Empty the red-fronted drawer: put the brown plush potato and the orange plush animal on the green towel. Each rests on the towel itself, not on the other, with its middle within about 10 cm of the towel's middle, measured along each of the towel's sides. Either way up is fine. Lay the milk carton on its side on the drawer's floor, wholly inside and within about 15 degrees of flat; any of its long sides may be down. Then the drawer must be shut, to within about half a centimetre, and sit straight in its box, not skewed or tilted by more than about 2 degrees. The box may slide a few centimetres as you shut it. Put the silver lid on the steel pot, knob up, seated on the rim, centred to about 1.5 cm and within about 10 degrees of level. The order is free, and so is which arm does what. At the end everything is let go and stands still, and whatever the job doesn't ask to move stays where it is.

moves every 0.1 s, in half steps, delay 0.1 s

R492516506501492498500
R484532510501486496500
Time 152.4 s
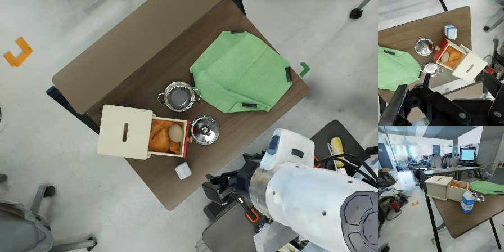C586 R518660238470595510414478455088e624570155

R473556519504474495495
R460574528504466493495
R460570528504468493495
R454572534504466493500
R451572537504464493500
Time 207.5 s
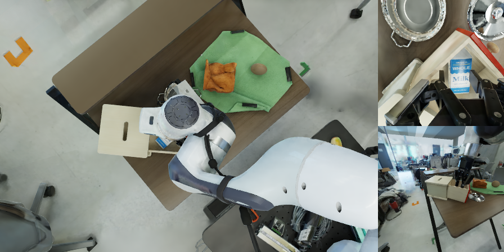C586 R483736261486599495564505424047e578606216

R502496499
R503496497
R503496497
R505496497
R505496497
R503496497
R505496497
R505496497
R505496497
R505498497
R506498495
R506500495
R503500497
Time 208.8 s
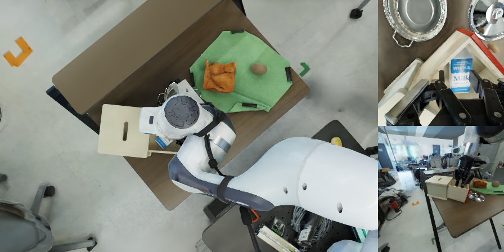C586 R483735261486599496565506424047e578606215

hold
hold
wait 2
R504472501
R506444500
R509418499
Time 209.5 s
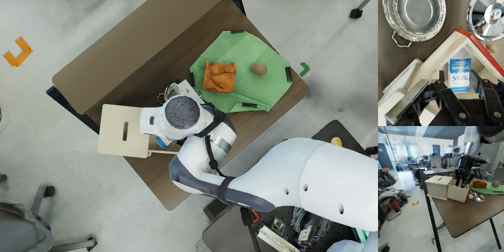C586 R483733262486599496564506424047e580604214

R513402491498502501500
R528414484492516506500
R543436476489528509500
R554468473486540512500
R556490473486546517500
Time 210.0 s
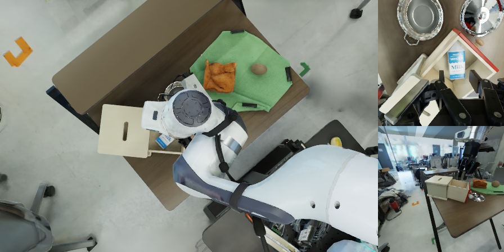C586 R488719262482598496555507417047e586596210

R554502473488548519500
R552506472487550521500
R552504474489550522500
R549500475489552522500
R551500476490552520500
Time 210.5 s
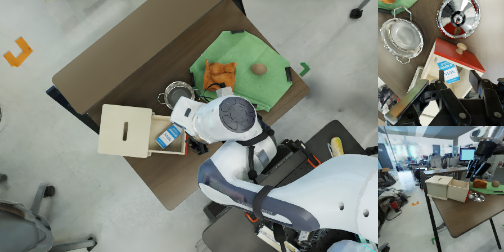C586 R498721259469595497526506404047e593590208

R551500478490552520500
R548514479490550520500
R548530481490550520500
R531556487493536515500
R511576491495524511500
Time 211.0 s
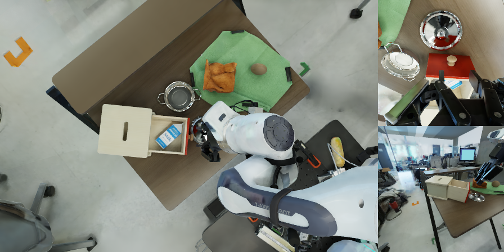C586 R509725256459591504495502400047e598588209

R491580495496512507500
R451572502496508507500
R421564511496504505500
R418546517498502506500
R399526521
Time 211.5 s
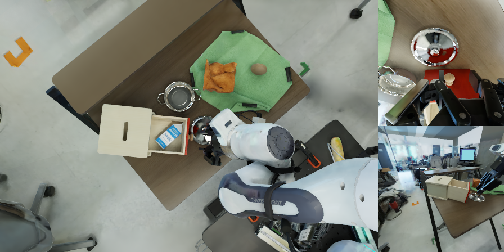C586 R506736254458591504491500400047e595594214

R392510523
R396504525
R391502521
R387502520
R391504521
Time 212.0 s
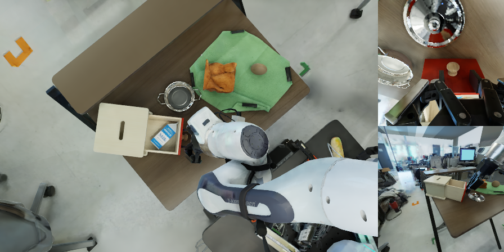C586 R492736256457590505490501401047e586599214

R387508520
R391512521
R398514519
R415518518
R426518517
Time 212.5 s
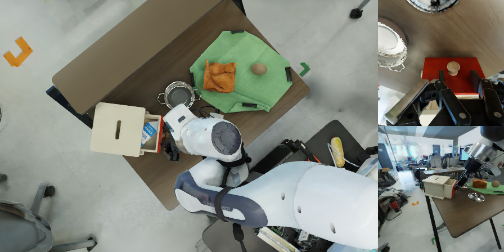C586 R477734258456590505489500401047e577602211

R435520515
R441518513
R446518513
R451518510
R453516509
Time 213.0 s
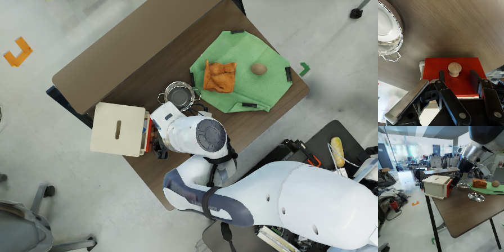C586 R470734259456590505489500401047e573605210

R455516509
R458516508
R460516509
R467516506
R473516506
